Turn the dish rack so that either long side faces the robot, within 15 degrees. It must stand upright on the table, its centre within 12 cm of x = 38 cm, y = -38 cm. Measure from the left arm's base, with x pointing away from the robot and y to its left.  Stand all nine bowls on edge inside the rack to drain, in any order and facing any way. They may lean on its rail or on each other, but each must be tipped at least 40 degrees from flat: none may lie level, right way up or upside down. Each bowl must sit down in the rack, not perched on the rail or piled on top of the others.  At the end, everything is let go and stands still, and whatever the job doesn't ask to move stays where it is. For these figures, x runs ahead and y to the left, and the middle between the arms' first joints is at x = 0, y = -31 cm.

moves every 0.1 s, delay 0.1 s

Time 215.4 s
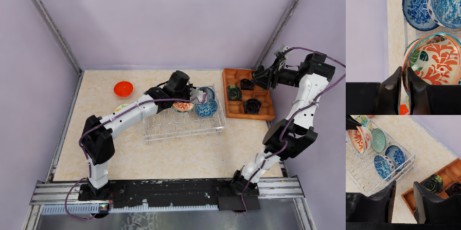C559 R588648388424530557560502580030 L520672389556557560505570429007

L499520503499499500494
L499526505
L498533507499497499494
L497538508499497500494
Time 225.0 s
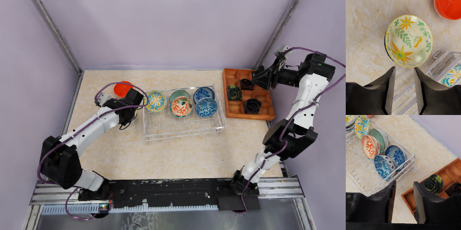C559 R588648388424530557560502580030 L442694369454572551544469584028

L474519497499486496500
L478515498500490499500
L483510499500493501500
L486507500500495503500
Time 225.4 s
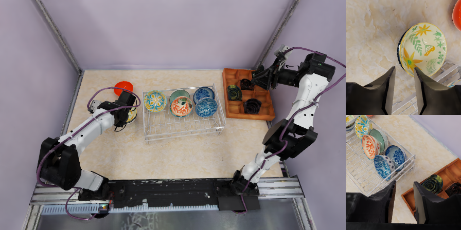C559 R588648388424530557560502580030 L436699367454577544530467589028

L487505500499496504500
L487504500499497505500
L486504500499497506500
L486504500499498506500
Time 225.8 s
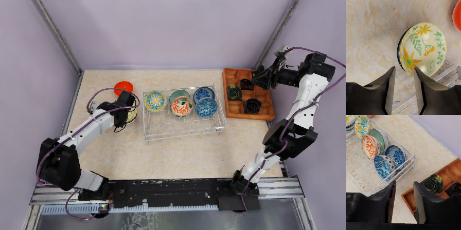C559 R588648388424530557560502580030 L436699367455578544528465590028

L487504500499498506500
L488504500499499506500
L492503500499499505500
L495502500499500504500
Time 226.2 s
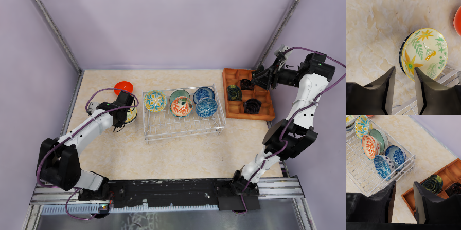C559 R588648388424530557560502580030 L434700367452577543526466590028

L497502500
L499503499
L500503499
L501502499
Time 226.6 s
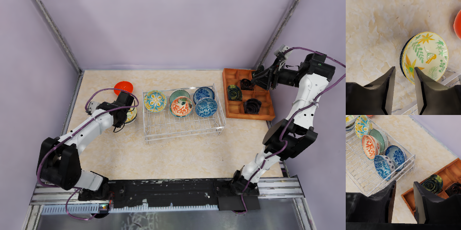C559 R588648388424530557560502580030 L433700367450575543527467590028

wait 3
L500504501
L499507502
L498514504500500498500
L497517507
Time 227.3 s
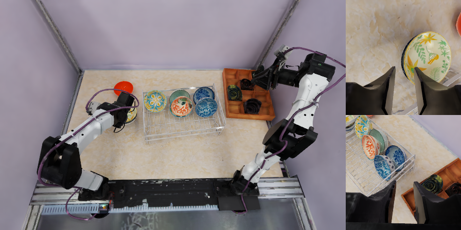C559 R588648388424530557560502580030 L433702367449575542528468591028

L498516508
L502513509501501497500
L505510509502501497500
L506509508501501496500
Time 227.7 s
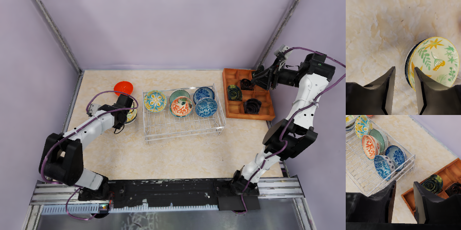C559 R588648388424530557560502580030 L431707367448575541528469591028

L506509507501501496500
L506507506501500496500
L506508505501500497500
L506508504501500497500
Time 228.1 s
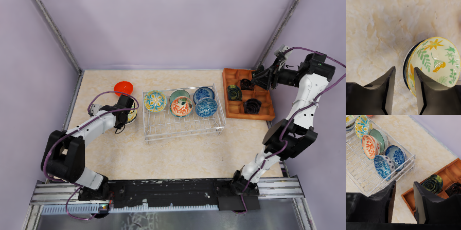C559 R588648388424530557560502580030 L431709369449575542528469591028

L506506503501500497500
L505503503501500496500
L505501503501500496500
L505500503501500496500
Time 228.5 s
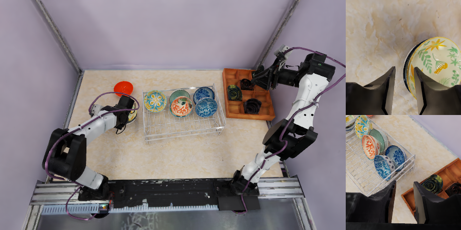C559 R588648388424530557560502580030 L431711369449575541528469591028

L505500502501500497500
L505501501500500497500
L504500501500500497500
L504500501
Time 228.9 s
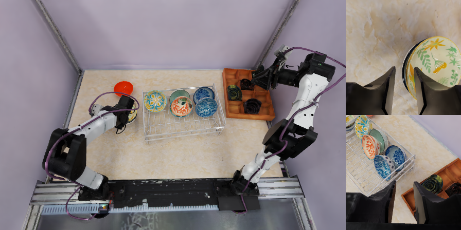C559 R588648388424530557560502580030 L431711370449575542528469591028

L503500501
L502499502
L501499502
L500498502
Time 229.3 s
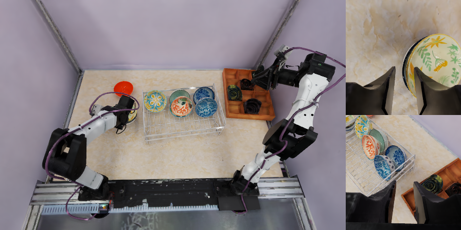C559 R588648388424530557560502580030 L432712369451577541528469591028

L500498502
L500497502
L500497502
L500497502
L500497502
